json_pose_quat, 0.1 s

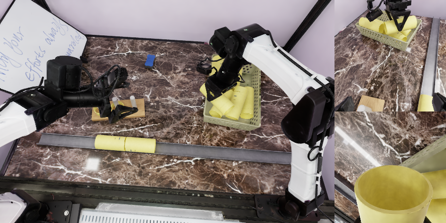R 371 -188 126, -12 15 -98, 59 -78 -19, 52. L 310 103 219, 27 -84 -47, -95 -31 1, 90. Camera 0 5 724, 45 -3 -89, -2 -100 2
{"right": {"position": [0.371, -0.188, 0.126], "rotation": [0.090, -0.944, -0.317, 0.033], "gripper": 0.052}, "left": {"position": [0.310, 0.103, 0.219], "rotation": [0.307, 0.695, -0.501, 0.414], "gripper": 0.090}}

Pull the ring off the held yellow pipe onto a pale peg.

{"right": {"position": [0.372, -0.153, 0.145], "rotation": [0.137, -0.972, -0.184, 0.044], "gripper": 0.012}, "left": {"position": [0.308, 0.101, 0.216], "rotation": [0.289, 0.692, -0.506, 0.427]}}
